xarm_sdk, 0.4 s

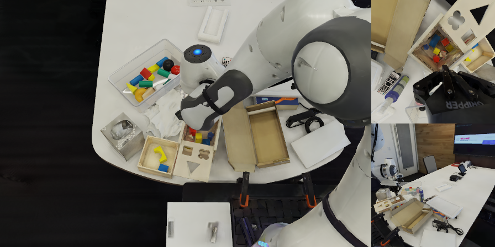R 429 255 170, -1 0 -100, -53 85 0, 1. Camera -10 293 1008, 45 -2 -89, -1 -100 1
arm.set_servo_cartesian([429.2, 254.9, 169.9, 179.9, -0.6, -147.8])
arm.set_gripper_position(7)

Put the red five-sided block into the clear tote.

arm.set_servo_cartesian([428.2, 251.6, 169.0, 180.2, 3.4, -148.5])
arm.set_gripper_position(341)
